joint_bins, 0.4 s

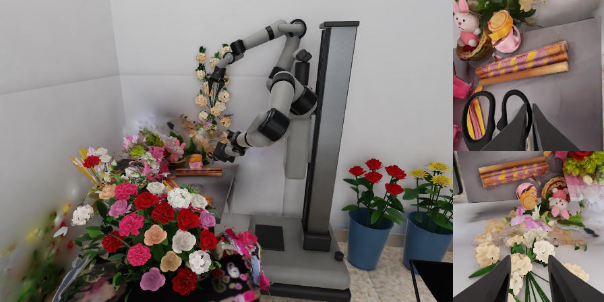R joints -24 162 38 -142 90 14 -49, 394 -148 427, 29 0 -96, 96 0 29, 34. L joints -39 66 -78 -134 4 18 -2, 339 12 145, 45 -67 -60, -86 -14 -49, 5. Camera 131 1233 631, 13 -93 -34, -99 -14 0

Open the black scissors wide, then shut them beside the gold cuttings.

128 128 128 128 128 128 128 98 127 122 125 142 145 123 118 0
